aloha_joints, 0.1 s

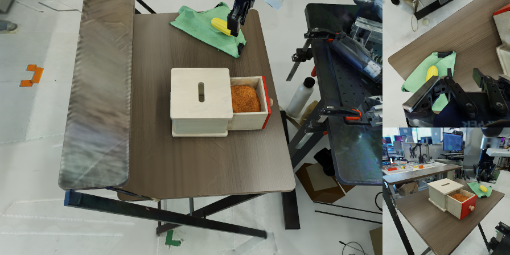R joints 8 28 -15 -120 14 149 6, 579 -76 129, 1 0 -100, 38 92 0, 46. Camera 661 558 755, 3 -45 -89, -100 -8 0
[0.137, 0.492, -0.258, -2.097, 0.244, 2.599, 0.103, 0.52]

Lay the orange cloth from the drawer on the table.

[0.185, 0.423, -0.248, -2.181, 0.206, 2.647, 0.081, 0.52]
